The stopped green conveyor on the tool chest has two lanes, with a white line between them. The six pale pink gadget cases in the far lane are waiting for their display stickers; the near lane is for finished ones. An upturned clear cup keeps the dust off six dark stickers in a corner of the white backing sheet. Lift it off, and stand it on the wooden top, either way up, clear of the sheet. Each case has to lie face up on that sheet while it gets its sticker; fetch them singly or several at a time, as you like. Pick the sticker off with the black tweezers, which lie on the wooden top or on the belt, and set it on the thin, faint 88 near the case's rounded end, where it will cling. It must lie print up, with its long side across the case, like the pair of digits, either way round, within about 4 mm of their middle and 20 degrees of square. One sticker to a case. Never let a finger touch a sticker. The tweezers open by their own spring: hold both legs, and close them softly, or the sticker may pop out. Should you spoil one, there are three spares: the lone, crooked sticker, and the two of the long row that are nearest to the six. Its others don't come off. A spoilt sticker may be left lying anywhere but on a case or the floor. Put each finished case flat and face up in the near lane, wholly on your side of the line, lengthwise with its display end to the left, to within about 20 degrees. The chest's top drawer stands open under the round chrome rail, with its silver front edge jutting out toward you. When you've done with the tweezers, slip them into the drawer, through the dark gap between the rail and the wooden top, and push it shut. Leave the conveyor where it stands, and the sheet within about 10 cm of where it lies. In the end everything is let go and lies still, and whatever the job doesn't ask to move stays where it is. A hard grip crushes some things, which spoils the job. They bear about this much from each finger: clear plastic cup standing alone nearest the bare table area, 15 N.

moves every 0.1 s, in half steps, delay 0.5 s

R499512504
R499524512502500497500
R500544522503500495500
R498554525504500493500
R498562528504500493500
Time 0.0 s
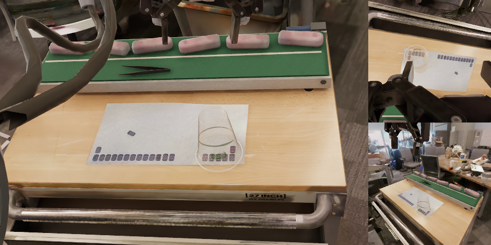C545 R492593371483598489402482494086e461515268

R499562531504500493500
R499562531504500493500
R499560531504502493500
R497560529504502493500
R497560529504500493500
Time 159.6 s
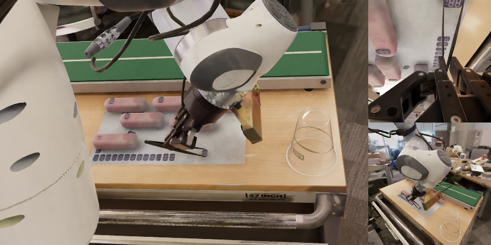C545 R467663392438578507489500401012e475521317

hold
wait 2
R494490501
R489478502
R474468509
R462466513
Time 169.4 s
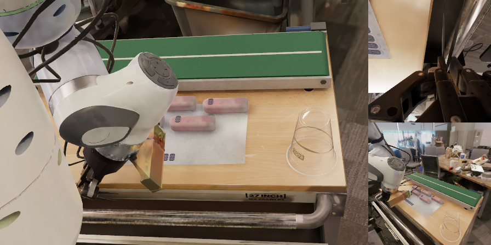C545 R422671375438579503495500400012e460519316

R499514502
R499510502500500500510
R499504502500500500510
R499500502500500500508
hold
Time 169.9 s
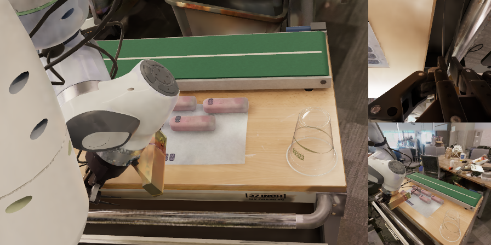C545 R422675375438579503495500400012e462520320

hold
hold
hold
hold
hold
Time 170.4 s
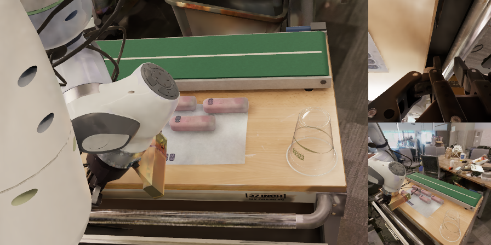C545 R422676375438579503495500400022e462521321

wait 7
R500486500
R500472500
R503452502
R506444502501500496500
R511452512499500487500
R514464522498502482500
R518480538496504473506
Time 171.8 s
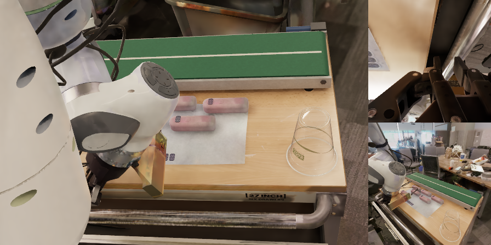C545 R422673375438578503495500400022e460519317

R525492548498504467506
R527496554496504463511
R525496553496504463506
R529496553496504463510
R527496547497504469506
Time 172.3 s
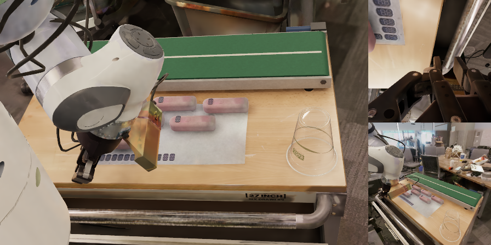C545 R425663381448586504493500400023e456516308

R519500532497504479505
R516500527497504483500
R513498523497502483500
R511496524498500484500
R509498518499502487500
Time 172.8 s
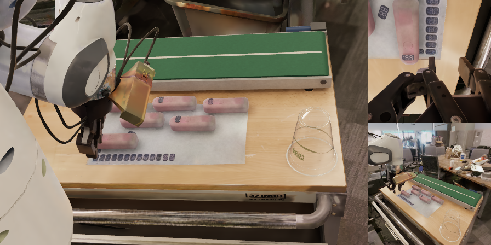C545 R432661395479598502489500401040e456517311

R510500514499502490500
R508500513498500492500
R508500513498500492500
R508498513498502492500
R506498513499502490500
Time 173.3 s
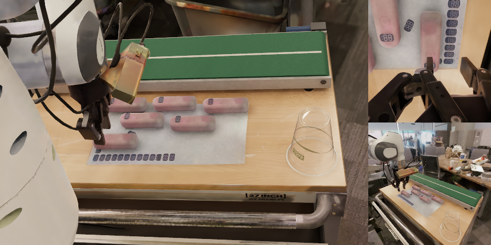C545 R435661401492600501487500401040e457518315

R504498508499500494500
hold
hold
hold
hold
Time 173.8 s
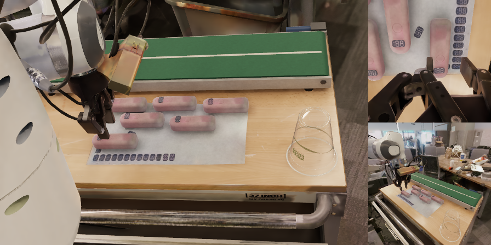C545 R437661404498600500486500401040e458519317

hold
R500510500
R500520500
R502534501
R503540502
R503536502
R501532503
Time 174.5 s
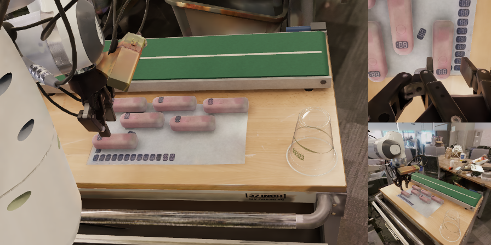C545 R437661404499600500486500401040e458520319

R501522503
R501516503
R501506503501500498460
R501500503501500498460
R499500502501500498462
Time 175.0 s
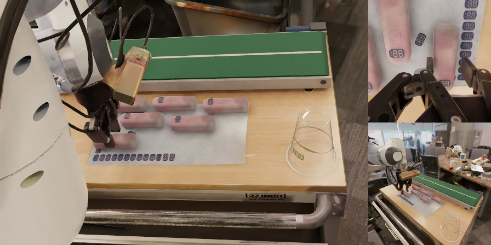C545 R437670404499600500486499401040e459522324

R502500501500500500470
R502500501500500500470
R500500500500500500470
hold
hold
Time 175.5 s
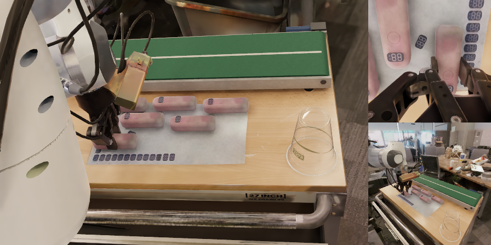C545 R437672404499600500486500401030e459523325

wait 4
R500488500
R500476500
R500454500
R499442497
R502440497
R501444496
R499456497
R499466497
R501484498
R501496498
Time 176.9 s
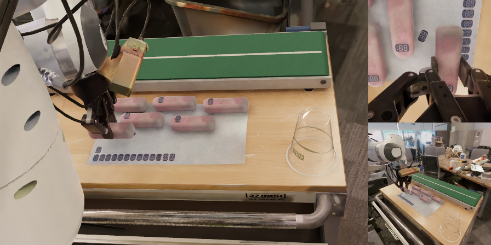C545 R437659405500600500486500401030e458520318

hold
hold
hold
hold
R492498512
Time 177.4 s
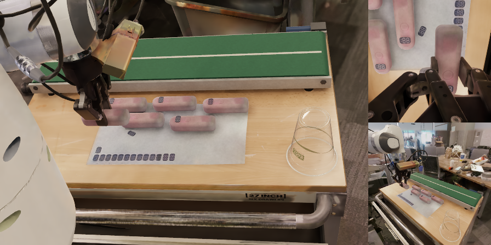C545 R437654404500600500486500401030e456517312

R484498523
R476500539
R471502548
R466500554
R468498555
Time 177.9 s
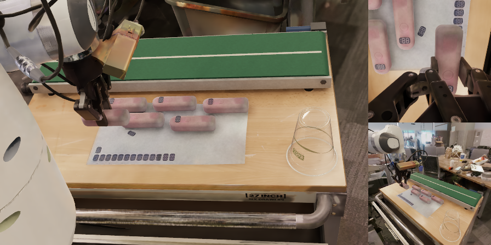C545 R437654405499600500486500401030e457518314

R468498555
R468500555
R468500555
R468500555
R469500557
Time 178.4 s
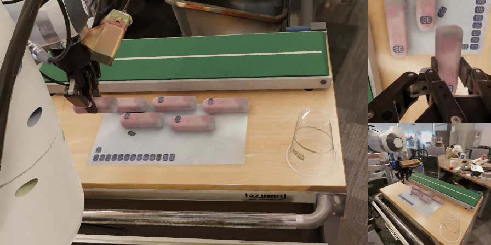C545 R429653417499600500486500401030e457522323

R467500557
R467500557
R468500555
R468500555
R469500557
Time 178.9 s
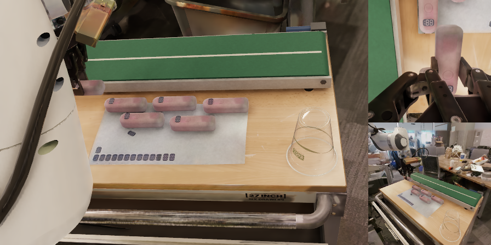C545 R420653431499600500486500401030e456529334

R467498557
R467498557499502497490
R470504552
R476508544
R486508529
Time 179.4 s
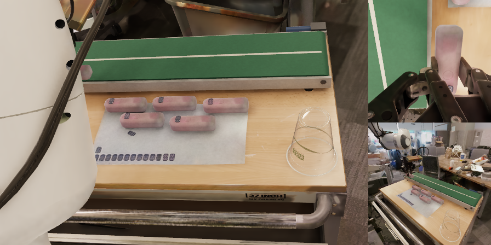C545 R410653447498600500486500401030e453540346

R492512519
R497516512
R495522511
R495516511
R497512508
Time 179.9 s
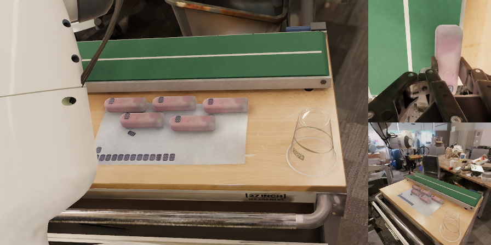C545 R403655457499600499485499401030e449549353

R501512503
R502516501
R501516503
R501510503
R501504503501500498514
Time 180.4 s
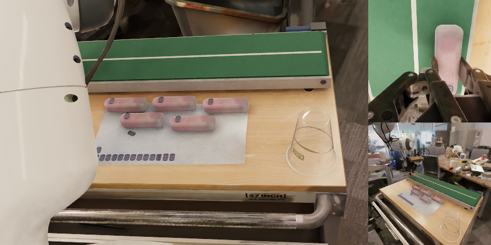C545 R402659459499600499485499401030e447553356

R501500503501500498511
R502500501501500498511
R502500501501500498506
hold
hold
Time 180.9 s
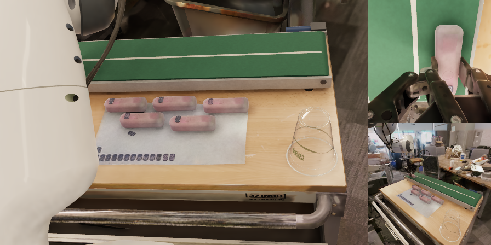C545 R402661459499600499485499401030e447555356

hold
hold
hold
hold
R501488498
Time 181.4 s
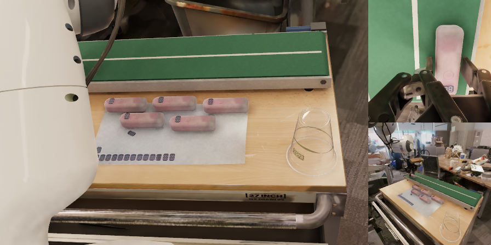C545 R402661459499600500485499401041e447554356

R501474498
R508464491
R516464484
R532478473
R541488467
R547498462
R546500461
R547500459
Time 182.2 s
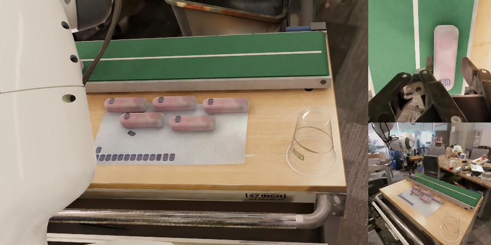C545 R404655458500600500485500401041e448550353

R546500461
R546500461
R546500461
R546500461
R546500461
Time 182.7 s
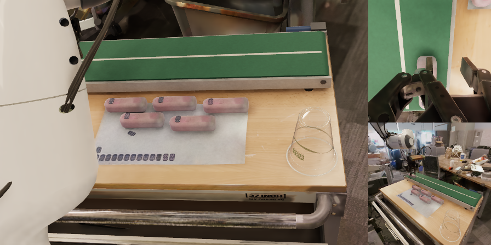C545 R417653449500600500485500401041e454540346

R543504464
R538508468
R523508479
R514512486
R511514488
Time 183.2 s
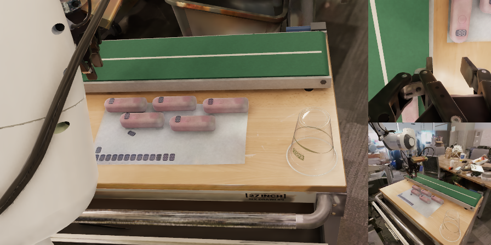C545 R430654439500600500485500401041e458532339

R515516488
R513512492
R506506494
R503506495
R505508496
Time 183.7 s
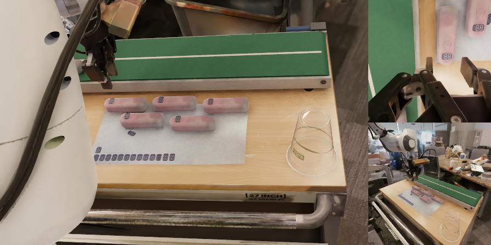C545 R438657433500600500485500401041e460529335

R508512496
R508512496
R504510498
R500504500
hold
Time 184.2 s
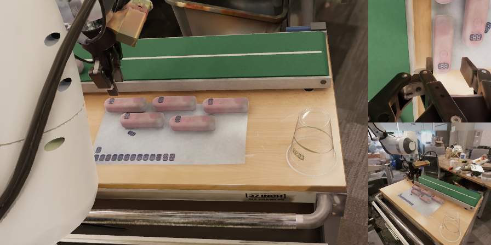C545 R439659431500600500485500401041e461529335

hold
hold
R499510502
R499520502
R501534503
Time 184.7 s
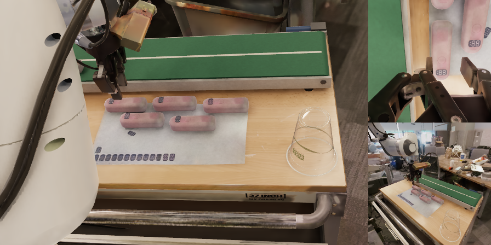C545 R441661431500600500485500401041e462530335

R502540504501498498500
R501538503
R498532503
R501520503
R502514504
R499506502500500500460
R499504502500500500460
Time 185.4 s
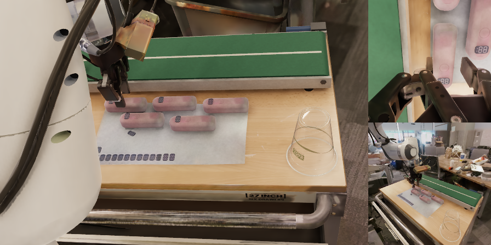C545 R441669431500600500486500401041e462532338

R499500502500502500462
R501500503500502500470
R499502502500500500470
R499502502500500500470
hold
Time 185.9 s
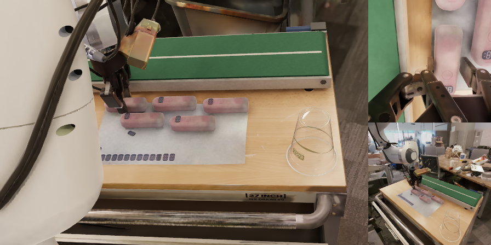C545 R441672431500600500487500401030e462534340

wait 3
R500500500
hold
R501488498
R501476498
R501454498
R499438497
R501436496
R501440496
R501454496
R501462496
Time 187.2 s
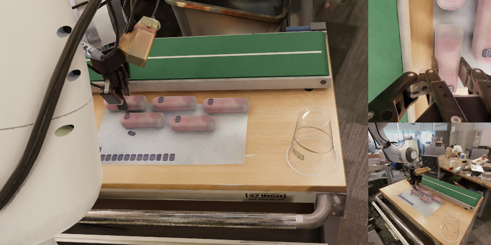C545 R441666431500600500486500401030e461532338

R501480496
R502492497
R502498497
hold
hold
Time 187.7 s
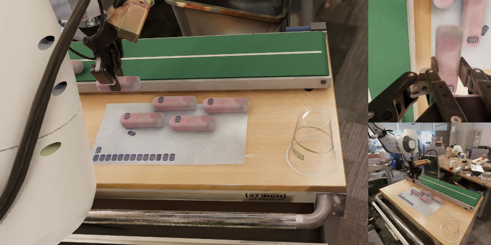C545 R440655431500600500486500401030e461528333

hold
hold
hold
hold
hold
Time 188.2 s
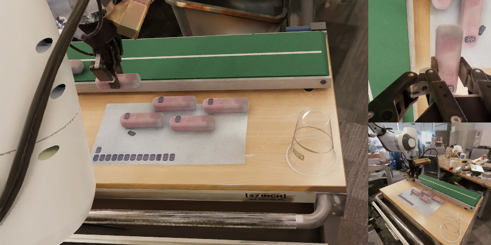C545 R441654431500600500486500401030e461527332

R494498513
R485498526
R476500547
R471504558
R471502565
R470500567
R483500539
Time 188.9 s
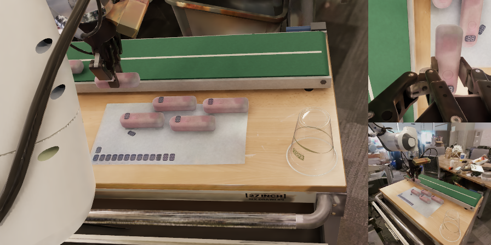C545 R439653433500600500486500401030e461528333

R487506534
R487508537
R482508541
R489518527
R496520517
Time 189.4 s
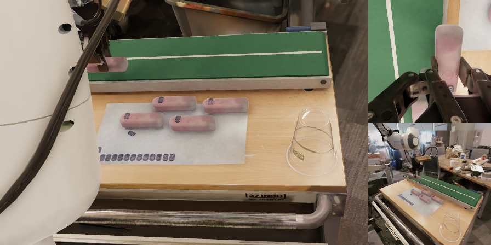C545 R432653447499600500486500401030e459536342

R496522514
R494518516
R498516511
R500514507
R499518504
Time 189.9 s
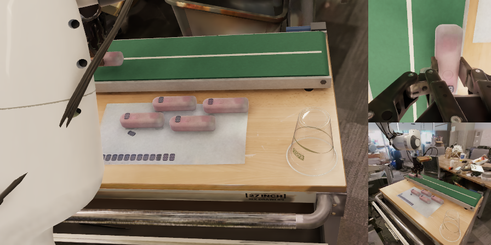C545 R429656453499600500486500401030e458541348

R499518504
R499516504
R501510503501502498514
R501504503501502498511
R501502503501500498511
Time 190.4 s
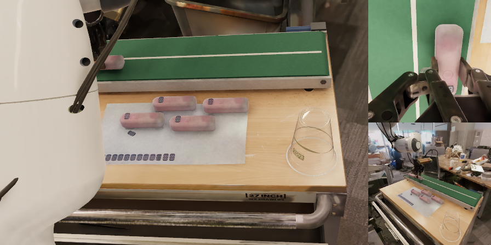C545 R428659455499600500486500401030e457544350

R501502503500500500506
hold
hold
hold
hold
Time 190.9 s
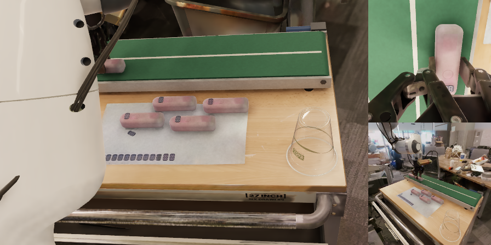C545 R428661455500600500485500401041e457545351

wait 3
R501486498
R501472498
R509462487
R514462476
R523478458
R528488447
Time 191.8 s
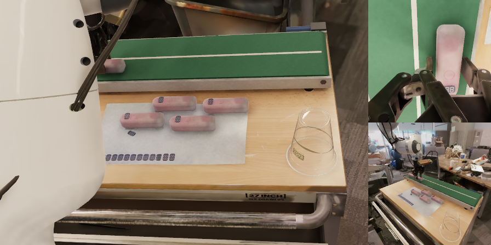C545 R428661455499600500485500401041e457544350

R533498440
R533498440
R533498440
R531500439500498500500
R531500439
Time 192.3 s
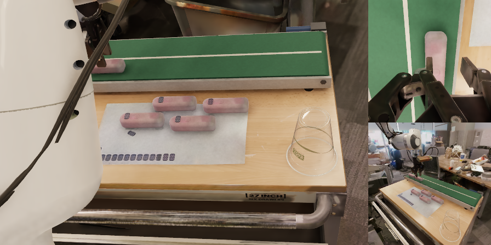C545 R433654448500600499485499401041e459537344

R533498440
R532502442
R527508448
R515508467
R511510476
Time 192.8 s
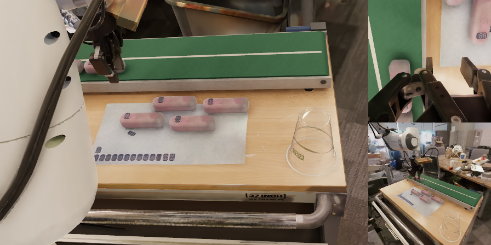C545 R442654433500600499486499401041e461528334

R512512479
R512516479
R509514482
R506506487
R507506490
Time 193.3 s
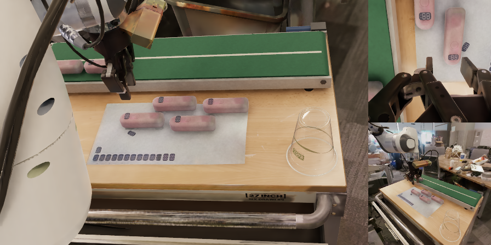C545 R448655423500600499486499401041e462524327

R507508490
R507512490
R505512489
R504508493
R503504495
